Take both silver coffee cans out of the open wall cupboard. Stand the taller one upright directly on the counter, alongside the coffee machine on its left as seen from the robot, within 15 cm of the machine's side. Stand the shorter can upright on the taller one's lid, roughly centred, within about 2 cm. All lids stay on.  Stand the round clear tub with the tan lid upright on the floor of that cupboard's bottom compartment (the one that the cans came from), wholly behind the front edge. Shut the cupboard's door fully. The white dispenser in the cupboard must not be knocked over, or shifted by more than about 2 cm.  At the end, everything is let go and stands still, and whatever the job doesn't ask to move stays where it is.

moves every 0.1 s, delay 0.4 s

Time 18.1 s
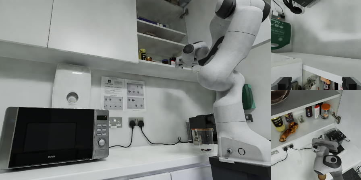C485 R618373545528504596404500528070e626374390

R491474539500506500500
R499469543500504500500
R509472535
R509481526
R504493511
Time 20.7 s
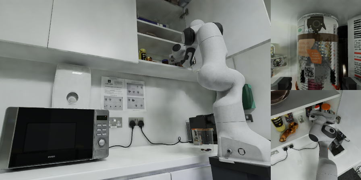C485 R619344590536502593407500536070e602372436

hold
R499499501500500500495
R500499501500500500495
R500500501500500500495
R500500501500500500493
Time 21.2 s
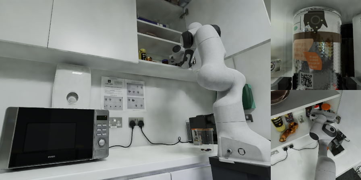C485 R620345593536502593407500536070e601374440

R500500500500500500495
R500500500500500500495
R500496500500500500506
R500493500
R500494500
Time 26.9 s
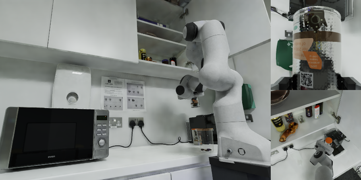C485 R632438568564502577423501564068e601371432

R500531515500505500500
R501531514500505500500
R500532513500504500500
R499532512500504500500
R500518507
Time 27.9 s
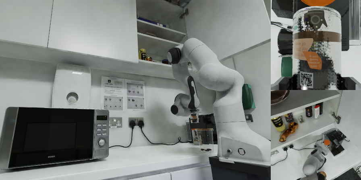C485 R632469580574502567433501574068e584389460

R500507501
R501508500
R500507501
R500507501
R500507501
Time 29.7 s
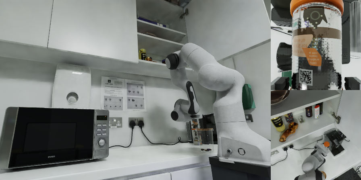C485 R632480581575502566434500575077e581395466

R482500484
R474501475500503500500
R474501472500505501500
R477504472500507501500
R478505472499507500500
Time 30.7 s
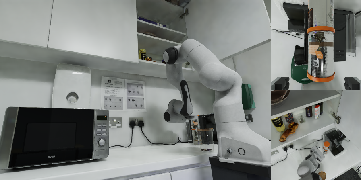C485 R618483566581502559441500581077e576390459

R480506470499507501500
R481507469499507500500
R481507469500507501500
R482507470500507501500
R482508470499506501500
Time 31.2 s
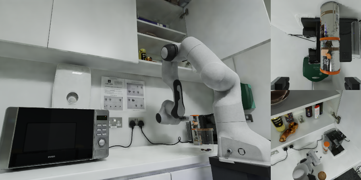C485 R607486551588503548452500588077e572389455

R484509469499505500500
R484509468500505500500
R485510467500505501500
R485510468500505501500
R486511468500504501500
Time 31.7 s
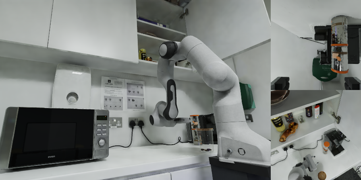C485 R598491536593505538462500593077e567389452

R488511468500504500500
R488512468499504501500
R489513468499504501500
R490513468
R492513467500502500500
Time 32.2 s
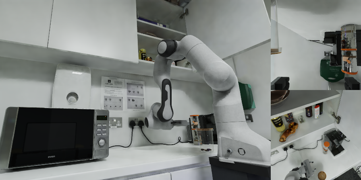C485 R590496520595506530470500595077e563389448

R493515467
R494514469
R496509481
R498507484
R499507485500501501500
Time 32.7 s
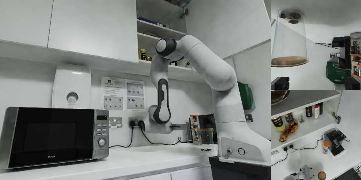C485 R585503504596507526474500597077e559390446

R499509482
R498508484
R498506489
R499505491499500501500
R500504492
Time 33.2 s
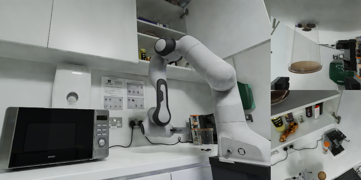C485 R584507493596507525475500597077e557391445

R500504492
R500503493
R499504493
R499504494
R499503496
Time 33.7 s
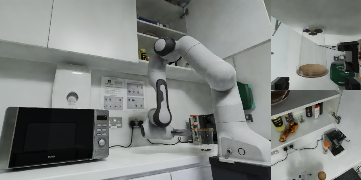C485 R583510488596508526474500597077e555392444

hold
hold
hold
R508509502499500503500
R515517504499500506500
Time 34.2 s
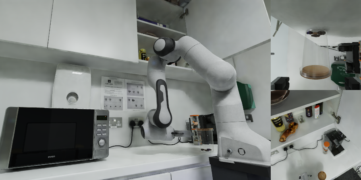C485 R583511486596508526474500597077e554393444

R524525506498499507500
R525526506498499507500
R524526506498499507500
R524525507498500507500
R527520508499500505500
R527515508500499503500
R518509505
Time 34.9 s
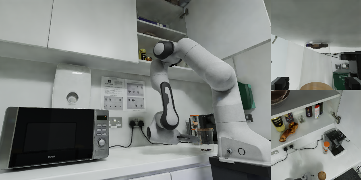C485 R592521488595519525474501597077e556395449

R514505504
R513502505
R515502505
R510503503
R503502501
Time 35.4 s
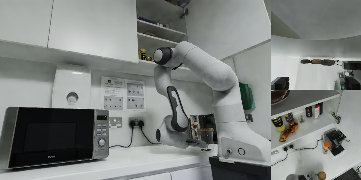C485 R604529491594525525474500597077e558398455

hold
R499500500500500501495
R500500500500500501495
R500499500499500500493
R500500500499500500495
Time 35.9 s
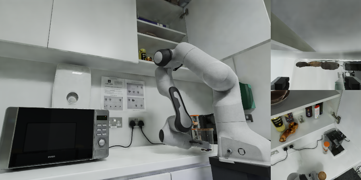C485 R608530492593525525474500597077e559399457

R500500500500500500495
R500496500500500500506
R500492500
R500486500
R500484500
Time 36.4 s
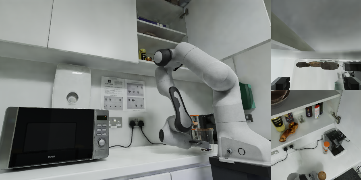C485 R608530492593526525474500597075e559399456

R500489500
R500496500
hold
hold
hold
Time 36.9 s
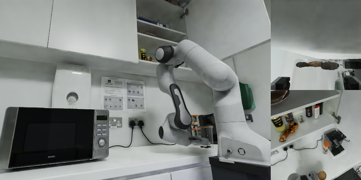C485 R608525492593526525474500597075e561395454

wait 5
R500487501
R499475501
R496459504
R495453506
R493452510
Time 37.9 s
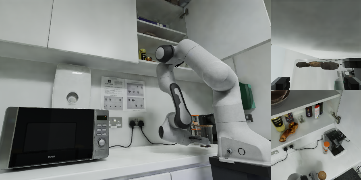C485 R608524492593525525474500597075e563393453

R492453512500499501500
R490450513500498500500
R491445513499497500500
R493443514499496500500
R494444514500495501500
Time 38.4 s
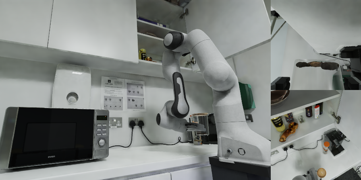C485 R605504497593525526473500596075e575380441

R495445513500493500500
R494445512500492500500
R496443512500492500500
R497443512500491500500
R498443511500490500500
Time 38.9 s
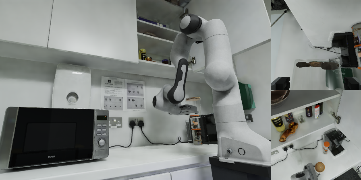C485 R601476504591526532467500594075e595370424

R498444511500489500500
R500443510500489500500
R500442511500488499500
R501443510500487499500
R501443510500486500500
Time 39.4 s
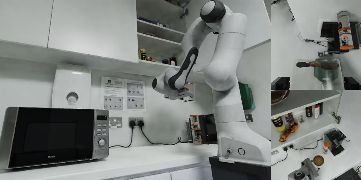C485 R598447511584526547452500587075e615369407

R502443509500485500500
R502442510500485500500
R502443510500485500500
R502443510500485500500
R501443510500485500500
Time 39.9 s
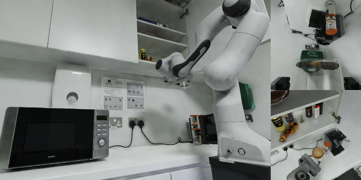C485 R597418517572526565433500574075e632376392

R500443511500485500500
R499444513500484500500
R498444515499484500500
R497445518499483500500
R494446521500482500500
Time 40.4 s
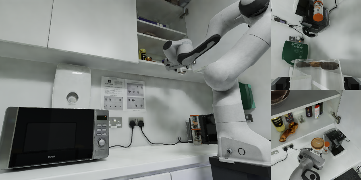C485 R598388522551526582415500553075e643383385

R491459527500483500500
R489470530499486500500
R489483532499489500500
R490487533500490500500
R495494534500493500500
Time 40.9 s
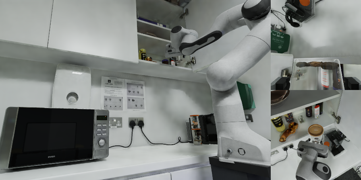C485 R595360531524525594403500525075e648385392

R497496535500495500500
R498499535500497500500
R499500533
R501500521
R501500516
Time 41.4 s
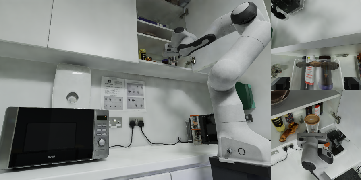C485 R591354547508526596400501508075e646381406

R501501516
R502502519
R500500515
R501498507
R502502505
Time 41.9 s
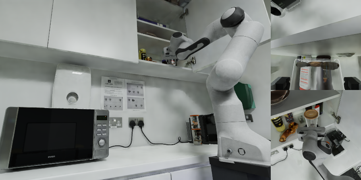C485 R590355560506527596400501506075e641378415

R501504504
R500506504
R500505504
R501504503
R501505504
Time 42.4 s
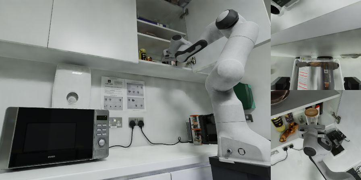C485 R591356566506527596400501506075e638377419

R501503502
hold
hold
hold
hold
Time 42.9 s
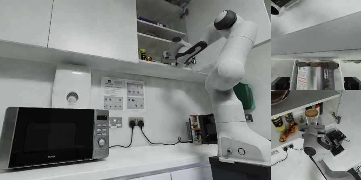C485 R591359567506527596400501506075e637377420

R501500500501499500514
hold
hold
hold
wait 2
R499498485
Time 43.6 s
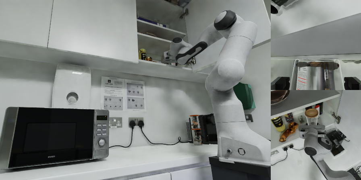C485 R591360568505526597400501505076e638377419

R498497470
R499498467
R505501470500501499500
R508503472501501498500
R518504473503501495500
R527508478504501493500
R532513488505502493495
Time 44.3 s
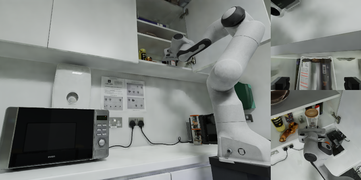C485 R591358558505526597400501505076e643379412

R530512490505503494495
R531513494506506495493
R531514496507507496493
R530516500507508497493
R530517503507509498493
